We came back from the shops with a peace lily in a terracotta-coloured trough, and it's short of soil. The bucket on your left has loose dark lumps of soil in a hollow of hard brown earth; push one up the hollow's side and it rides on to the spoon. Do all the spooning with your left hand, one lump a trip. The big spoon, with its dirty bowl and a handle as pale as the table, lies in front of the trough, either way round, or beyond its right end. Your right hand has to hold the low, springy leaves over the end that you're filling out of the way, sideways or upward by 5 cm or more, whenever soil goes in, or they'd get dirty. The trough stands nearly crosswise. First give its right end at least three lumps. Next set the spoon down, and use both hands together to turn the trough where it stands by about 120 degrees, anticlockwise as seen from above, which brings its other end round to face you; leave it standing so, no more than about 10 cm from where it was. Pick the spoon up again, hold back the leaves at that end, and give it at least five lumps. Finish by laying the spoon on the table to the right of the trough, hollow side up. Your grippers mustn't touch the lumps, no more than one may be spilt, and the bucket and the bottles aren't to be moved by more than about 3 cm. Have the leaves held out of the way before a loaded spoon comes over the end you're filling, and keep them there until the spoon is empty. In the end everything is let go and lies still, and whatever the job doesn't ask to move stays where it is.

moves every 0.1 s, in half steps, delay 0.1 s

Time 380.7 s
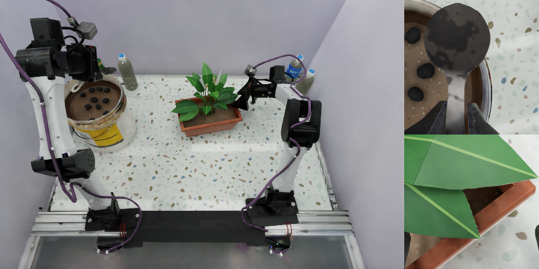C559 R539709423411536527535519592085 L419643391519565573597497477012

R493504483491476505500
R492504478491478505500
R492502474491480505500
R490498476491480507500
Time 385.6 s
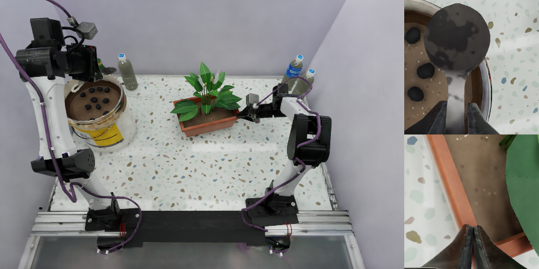C559 R539707397407533514505473596000 L419643391519565573597497477012

R493498574507496495500
R494496572507496495500
R491496563505496495500
R495498540505496495500
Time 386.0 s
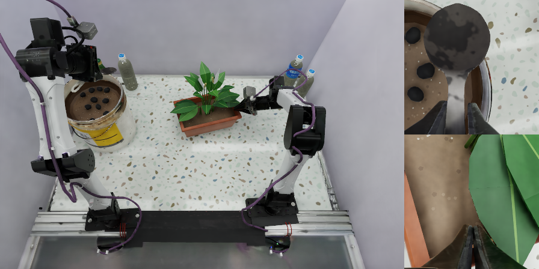C559 R537708407406533512503471596000 L419643391519565573597497477012

R494496534505496495500
R495496532505496495500
R495496532505496495500
R495498530505496495500
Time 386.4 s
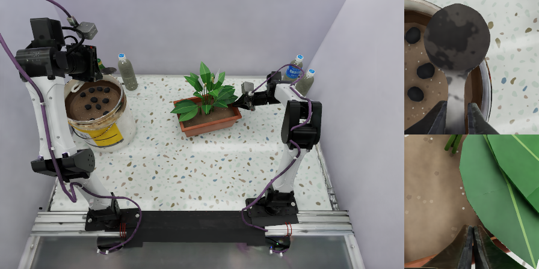C559 R536708412406533510500471596000 L419643391519565573597497477012

R496498524505496495500
R496498522505496495500
R497500518505498495500
R497504516505498495500
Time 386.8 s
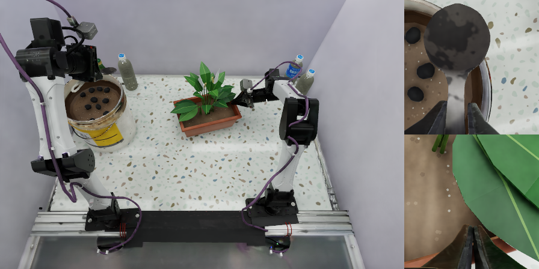C559 R535708415406533508499472596000 L419643391519565573597497477012

R500508512505500495500
R500510512507500495500
R502508513507500495500
R502508513507500495500
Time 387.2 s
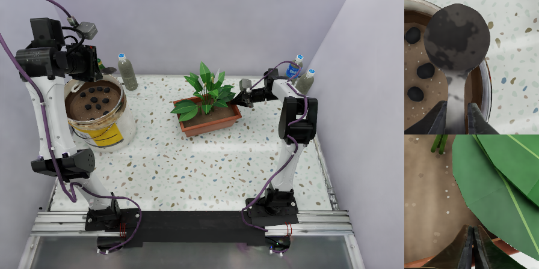C559 R534709416406533508498472596000 L419643391519565573597497477012

R502508511507500495500
R502508511507500495500
R502508511505500495500
R504508511505500495500
R505508509505500495500
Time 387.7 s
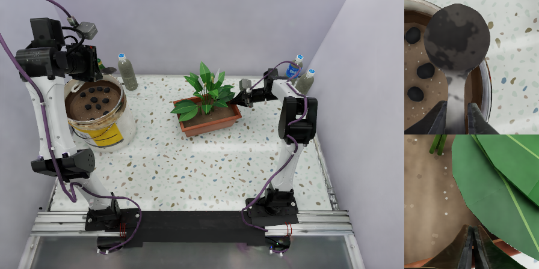C559 R534709416406532507498471596000 L419643391519565573597497477012

R505508507503502494500
R507508505503502494500
R507508505
R508508501
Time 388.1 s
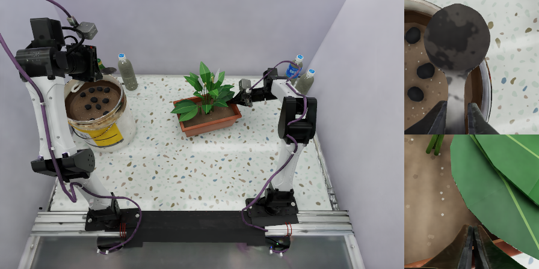C559 R533709417406532508497469595000 L419643391519565573597497477012

R506508501
R506508499
R505510497
R505512495
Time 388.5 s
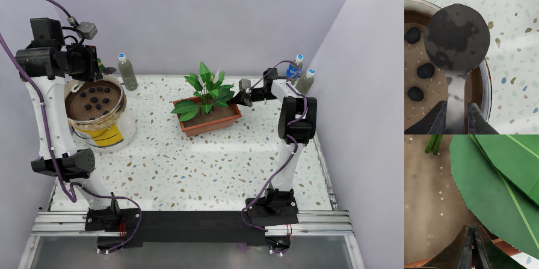C559 R533709417406532508497468595000 L419643391519565573597497477012

R507512485497502495500
R510512477494502497500
R517512462490504496500
R521512447489506496500
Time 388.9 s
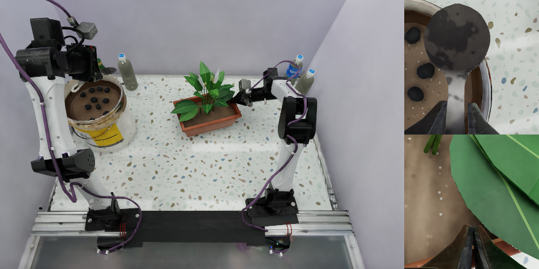C559 R533709417406532509497466594000 L419643391519565573597497477012

R526512433482506497500
R530510430478508498500
R530510430478508498500
R531510426476510498500
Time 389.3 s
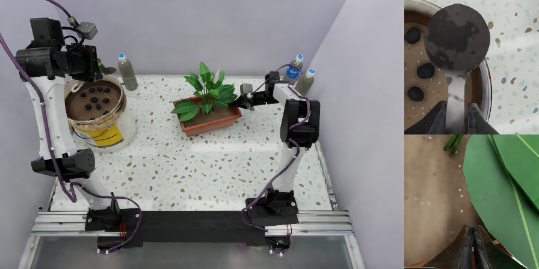C559 R535709412406532509498466594000 L419643391519565573597497477012

R530510420474510498500
R527510423474510498500
R523510435476508500500
R520508441476508500500
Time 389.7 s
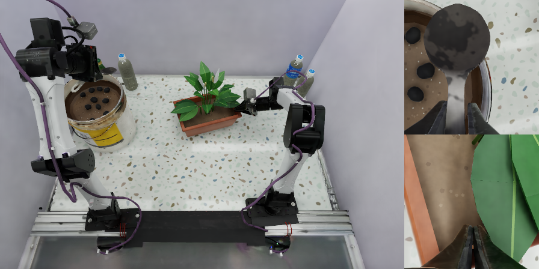C559 R538709405406533511500469595000 L419643391519565573597497477012

R518508444476506500500
R516508444478506498500
R515508450478506498500
R513508449478506498500
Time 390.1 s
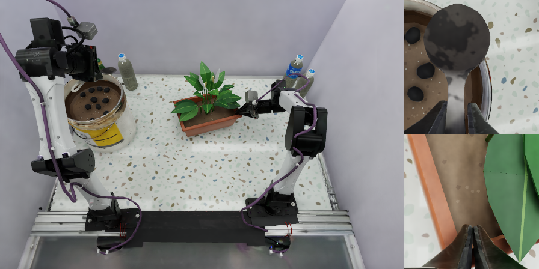C559 R539709402406533511501471596000 L419643391519565573597497477012

R513508449478506500500
R511510449478506500500
R511510449478506500500
R509510449478504500500
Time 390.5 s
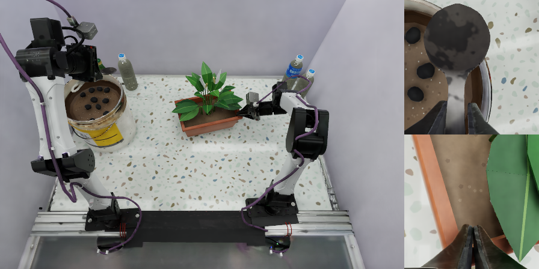C559 R540709400407534512502471596000 L419643391519565573597497477012

R508510455477504502500
R507510457477504502500
R507510457475504502500
R507510459475504502500
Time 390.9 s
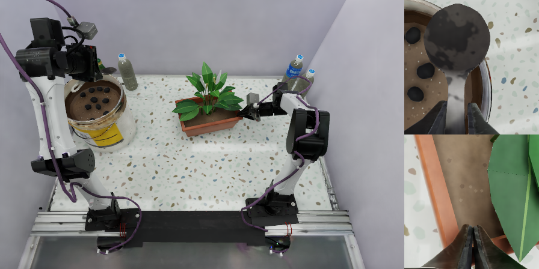C559 R540709399407534513502471596000 L419643391519565573597497477012

R505510458475504502500
R505510458478504500500
R505510460478504500500
R503508468480502499500
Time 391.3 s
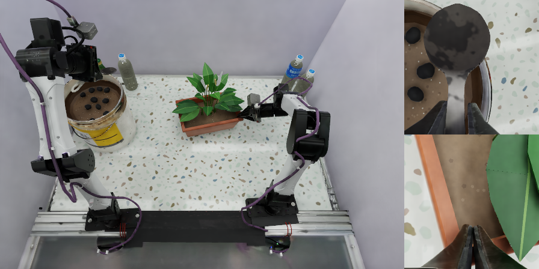C559 R541709397406533513503473596000 L419643391519565573597497477012

R500508476484502499500
R499506482486502500500
R498504487492500501500
R499500496
